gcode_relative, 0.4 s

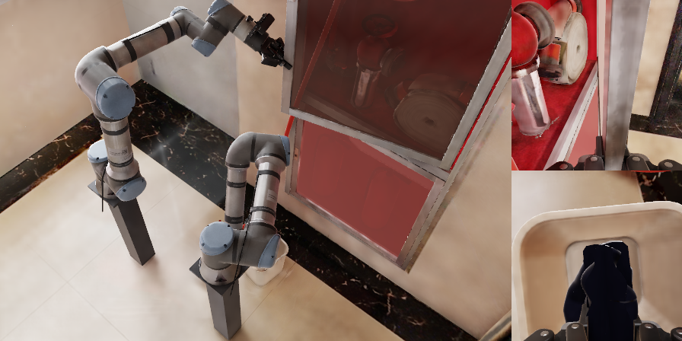R 329 -216 232, 3 11 -99, 97 -26 0, 36. L 545 -155 1139, 20 -86 -47, -97 -23 0, 15. Camera -538 -906 2253, 47 39 -79, 64 -77 0

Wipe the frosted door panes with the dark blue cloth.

T1 G91 G1 X0.5 Y0.3 Z16.1 A0.0 B0.0 C0.0 S0.0
T2 G91 G1 X-0.6 Y-0.4 Z0.5 A0.0 B0.0 C0.0 S9.8
